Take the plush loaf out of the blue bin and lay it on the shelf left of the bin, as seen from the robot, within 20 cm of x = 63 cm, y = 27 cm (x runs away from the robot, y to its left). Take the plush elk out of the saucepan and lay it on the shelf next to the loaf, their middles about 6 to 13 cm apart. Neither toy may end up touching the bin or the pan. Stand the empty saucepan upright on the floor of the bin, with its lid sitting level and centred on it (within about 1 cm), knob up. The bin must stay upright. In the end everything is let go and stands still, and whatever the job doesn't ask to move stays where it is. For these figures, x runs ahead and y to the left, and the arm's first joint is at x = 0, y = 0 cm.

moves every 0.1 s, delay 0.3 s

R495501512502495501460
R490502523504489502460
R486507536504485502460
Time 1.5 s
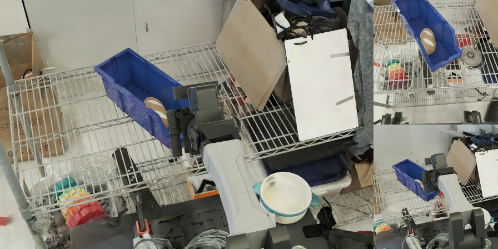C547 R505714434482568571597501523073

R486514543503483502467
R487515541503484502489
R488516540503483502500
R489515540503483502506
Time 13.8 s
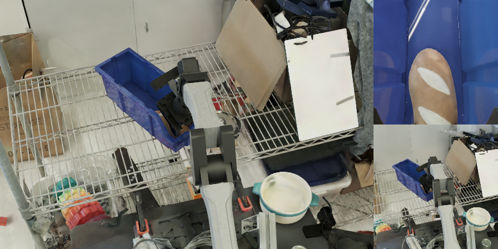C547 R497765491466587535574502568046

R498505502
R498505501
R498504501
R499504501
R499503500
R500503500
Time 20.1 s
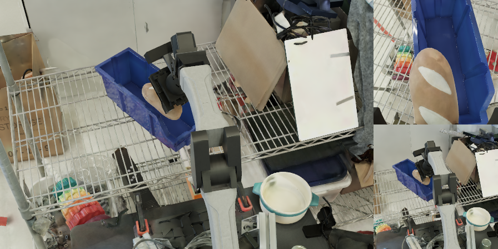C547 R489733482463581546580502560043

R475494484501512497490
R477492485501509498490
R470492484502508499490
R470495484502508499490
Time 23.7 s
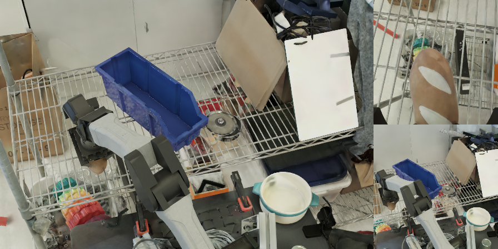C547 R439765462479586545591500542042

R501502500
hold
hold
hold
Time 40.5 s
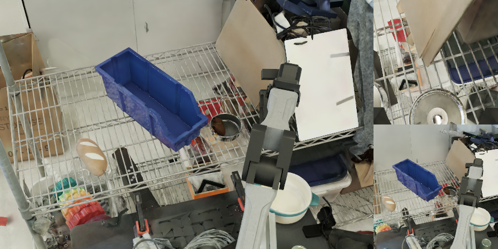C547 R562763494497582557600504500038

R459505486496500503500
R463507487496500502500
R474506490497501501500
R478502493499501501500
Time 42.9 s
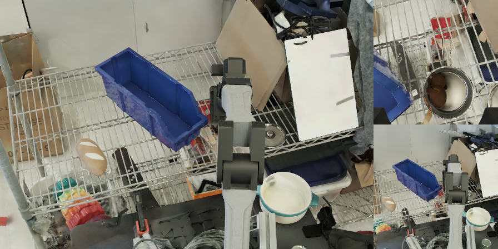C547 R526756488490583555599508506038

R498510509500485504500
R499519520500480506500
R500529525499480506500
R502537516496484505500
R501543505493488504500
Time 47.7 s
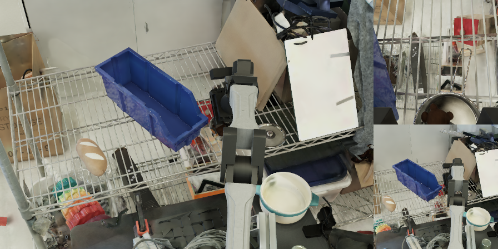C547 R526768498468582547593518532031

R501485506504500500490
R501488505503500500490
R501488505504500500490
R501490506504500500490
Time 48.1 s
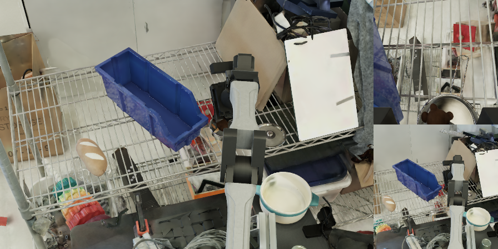C547 R526764499469581549593517532031

R501492504503500500490
R501490505503500500490
R501490505503500500490
R501490505503500500490
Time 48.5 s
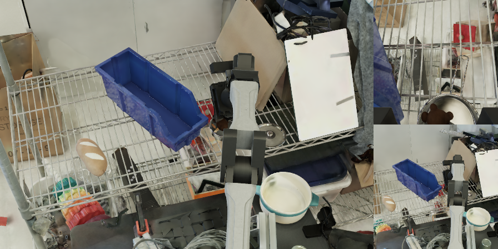C547 R526763499469582549593517532031

R500494503
R500497501
R500498501
R500498501
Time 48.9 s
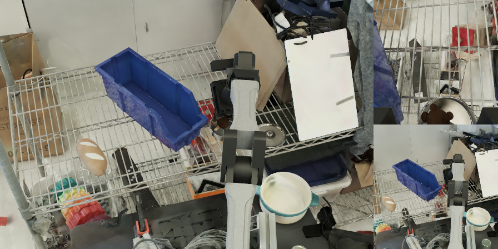C547 R526762500469581550593516532031

R500498501
hold
R499502498
R500503498
R500503498
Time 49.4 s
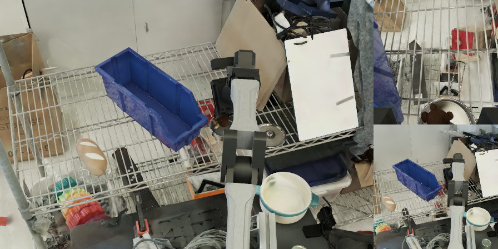C547 R526760501469580551593516532031

R500503498
R499503498
R501497497500500500490
R502491495500500501490
R501483495501500501490
R501470498504499500490
R493455493507498499490
R485445488509497499490
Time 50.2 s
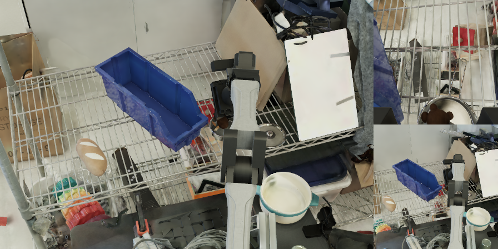C547 R526762500468581550593517532031

R476447480509496499490
R472452482510495498490
R465463481509494498490
R471477488506495498490
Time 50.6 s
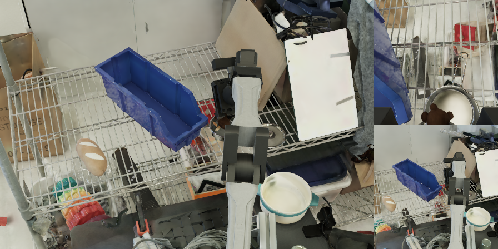C547 R526755494468581549593517532031

R473486485504496498490
R474489482504498498490
R471489474503498497490
R479484482504499497490
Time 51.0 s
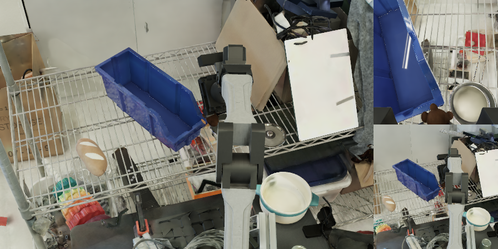C547 R516745487465579551591515539031

R472482487506498498490
R468486487506498498490
R465493480503499498490
R471494485503500499490
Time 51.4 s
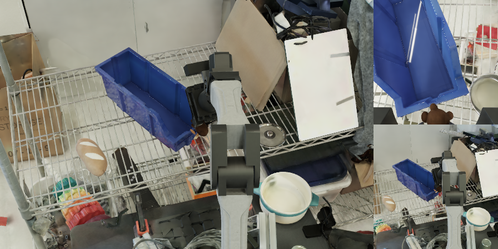C547 R508745479464580547589514543031

R468495490503500499490
R467497493504500499490
R462499492504500498490
R470498494503500499490
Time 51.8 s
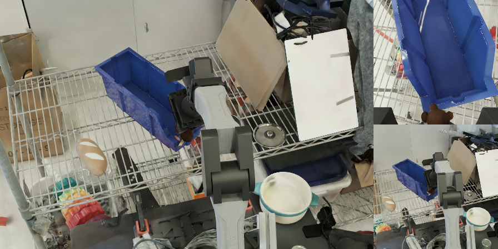C547 R497745472463581546587513548031

R466499498503500499490
R465501504504500500490
R461507507503500499490
R470508509
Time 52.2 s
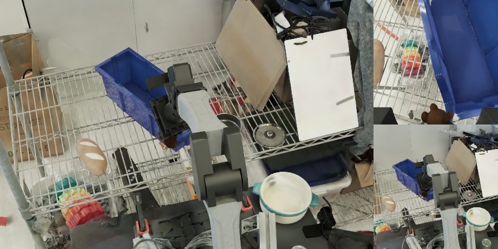C547 R486747469462581544585512551031

R467515512502501499490
R466519514502501499490
R462521518502500499490
R469517516
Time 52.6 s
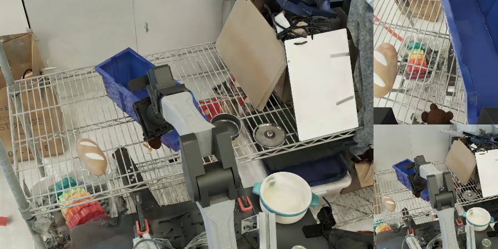C547 R476748469461581544583511554031

R470521515502500500490
R473523515
R472526517502500500490
R478522514
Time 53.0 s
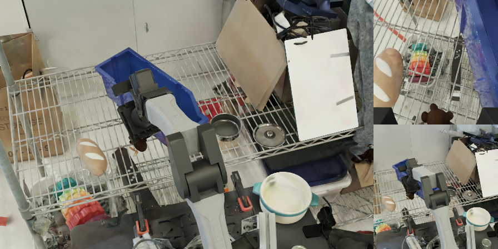C547 R466754472461582542582510556031

R482521510
R486518509
R487516511503501501490
R488515511503501501490
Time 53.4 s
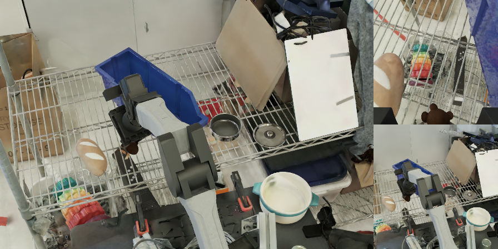C547 R460762475460582541581510558031

R489514509
R490510507
R490508506
R491508506
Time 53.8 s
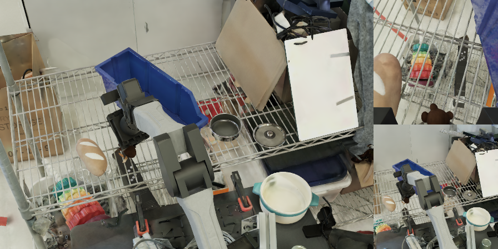C547 R458767476460582541581510558031

R491511506
R492514505
R493515504
R493512503
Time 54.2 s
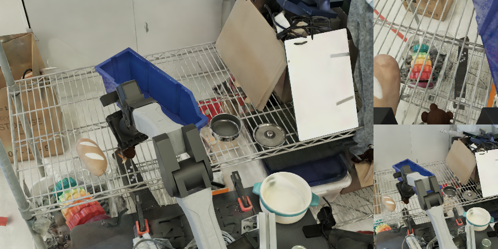C547 R458768477460581542581510558031

R493509502
R494508501
R494507501
R494508501
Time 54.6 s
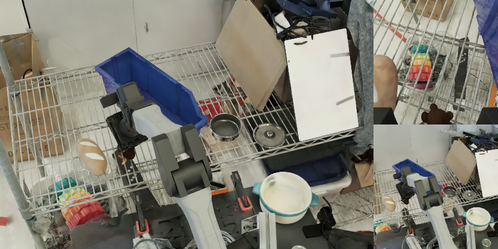C547 R457770478460581542581510558031

R494508500
R495508500
R497506500
R500503501
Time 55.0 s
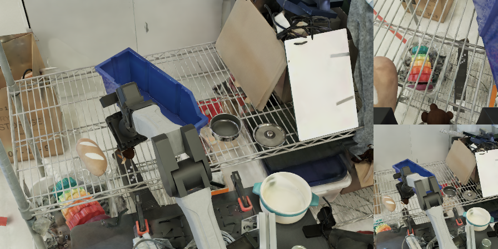C547 R457770478459581543581510558031

R502500501
R502499501
hold
hold
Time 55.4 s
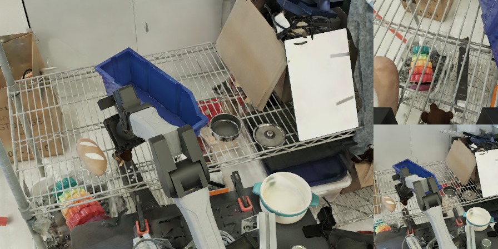C547 R455772478460581543581510558031

hold
R501500499499500499524
R500500499499500499524
R500500499499500499523
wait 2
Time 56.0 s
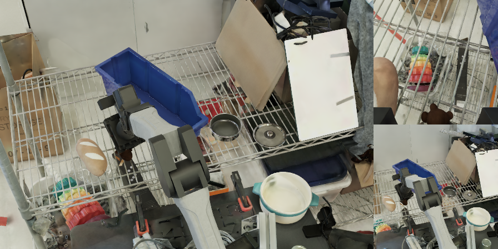C547 R455772478460581543581509557041

hold
hold
hold
R503490495498500499500
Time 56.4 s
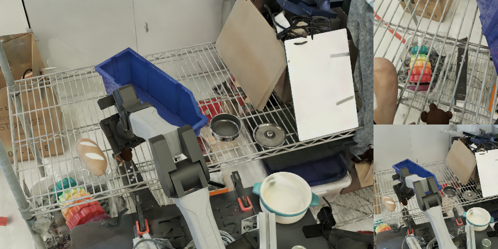C547 R455772479460581543581509557055

R505480491497500499500
R510462490499501499500
R514445490502502500500
R529433488505505502500
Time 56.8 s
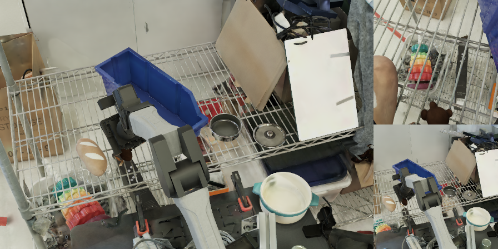C547 R456772478461582541582510557055

R542427486508507503500
R552441487507509502500
R552459492505509501500
R548476493503509500500
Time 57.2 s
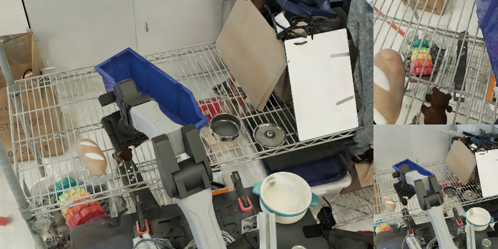C547 R460763473463584540582510556055

R534487492502506500500
R533488492502506500500
R536482497504507500500
R543477499505509500500
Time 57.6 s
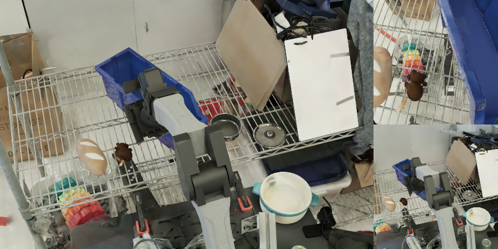C547 R476751470468583546588508547055

R537476501506508501500
R538478503506508500500
R538482503505509500500
R542484504504510499500
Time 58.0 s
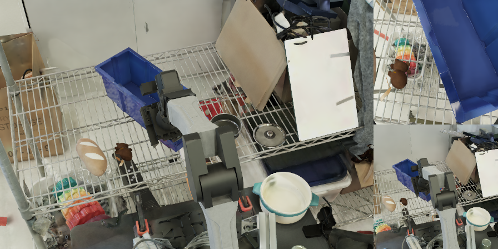C547 R487751468472584547592508539055

R536485503504508499500
R537485504504509499500
R538485504504510499500
R542484506504511499500
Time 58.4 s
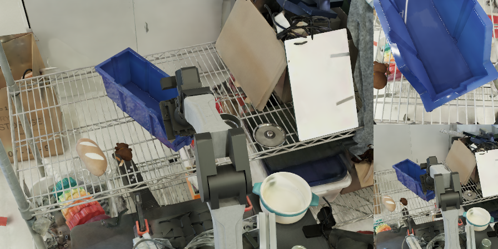C547 R499749470478584550595507530055

R536484505504510499500
R537485507504511499500
R537485509504511499500
R541486512504512499500
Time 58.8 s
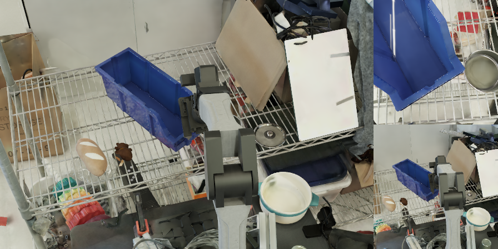C547 R511749472485584552598505520055

R534488511504510500500
R536496511503511499500
R537504510501511499500
R541506512501512499500
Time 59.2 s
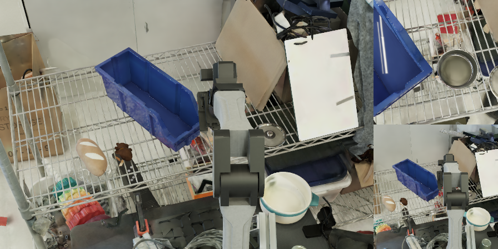C547 R523746474492583556600504509055

R535503510501510499500
R537502509502510499500
R537502510502510499500
R539505512502511499500
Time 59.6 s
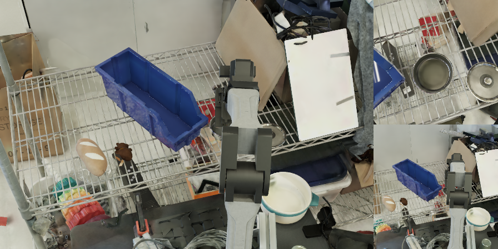C547 R534748477499583556600503498055

R532504509502509499500
R529506506502508499500
R524504505502506499500
R522503508503506499500
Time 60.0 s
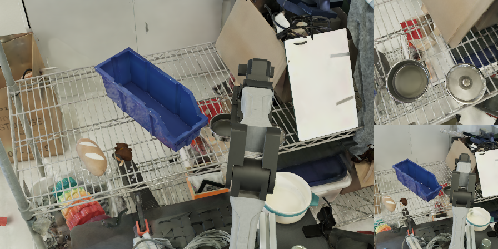C547 R546750480506583556599502487055

R522502509503506499500
R520500508504505499500
R517498507504504499500
R514498507504503499500
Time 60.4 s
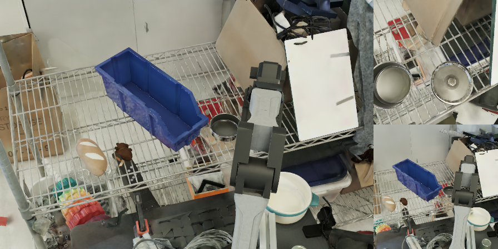C547 R552753480510584554598501481055

R513498507504503499500
R513499508504503499500
R513499507504503499500
R513498507504503499500
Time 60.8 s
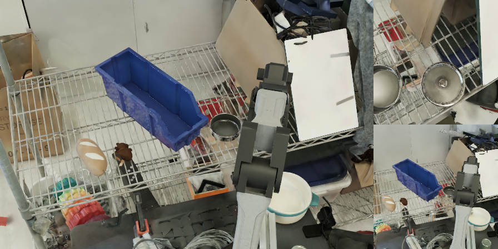C547 R556755480512584554597500478055

R511496507504502499500
R508495507504502499500
R506495507504501499500
R505495507504501499500
